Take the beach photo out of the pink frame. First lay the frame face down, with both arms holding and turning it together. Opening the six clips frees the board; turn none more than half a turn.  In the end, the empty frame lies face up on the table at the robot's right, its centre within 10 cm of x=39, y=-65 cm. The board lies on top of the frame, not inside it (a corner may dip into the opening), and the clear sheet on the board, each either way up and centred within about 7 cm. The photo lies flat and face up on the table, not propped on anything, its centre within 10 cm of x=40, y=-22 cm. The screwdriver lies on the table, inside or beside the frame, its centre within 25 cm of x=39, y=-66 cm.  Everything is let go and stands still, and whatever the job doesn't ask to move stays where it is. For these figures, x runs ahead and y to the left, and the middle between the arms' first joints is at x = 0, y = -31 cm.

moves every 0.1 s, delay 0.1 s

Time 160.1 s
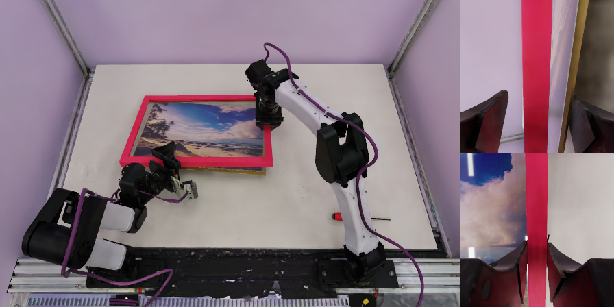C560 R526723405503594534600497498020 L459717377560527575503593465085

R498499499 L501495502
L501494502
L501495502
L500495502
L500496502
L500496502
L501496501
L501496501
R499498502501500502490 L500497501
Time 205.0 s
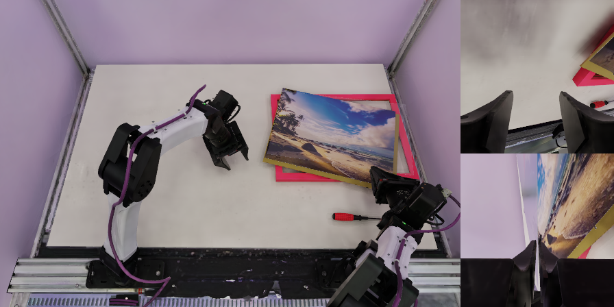C560 R599711362511537592499593463002 L503728375531594512588467534057

R504446515514496503499
R509445517513496502499
R516451519510497501499 L503500501
R521455520508497501500 L506500502500499500500
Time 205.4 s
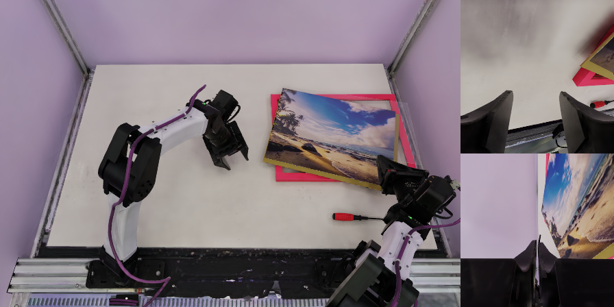C560 R602701366510530595499595470001 L503728375531594512588467534057

R521461519507496501500 L513500504
R519464517507496501500 L519501504499498501500
R512467513508495500500 L525501506499497501500
R506471510508495500500 L530502505498497501500
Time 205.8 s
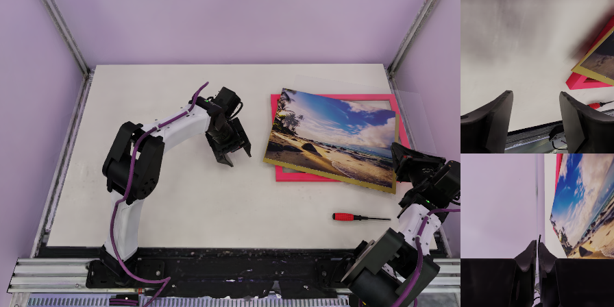C560 R610695372511531595496595470001 L506728379532594513587466534057

R501476505507495500500 L532503504498497501500
R498478503507495500500 L531503504498496501500
R497479502507495499500 L526505503497496501500
R496481501507496500500 L522506502497496502500
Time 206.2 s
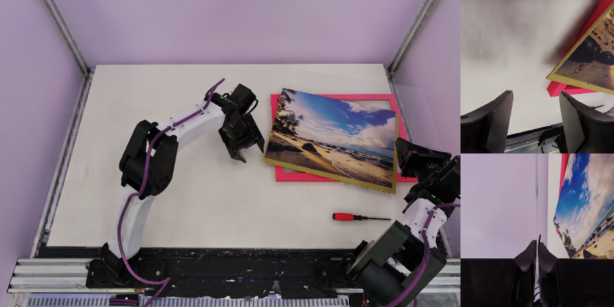C560 R612693373511530595496595471001 L517728383532594514587465535057

R496481501506496500500 L517509501497496502500
R496481501506496500500 L514511499498497502500
R497482501506496500500 L511512497498498502500
R497485501505497499500 L511512498
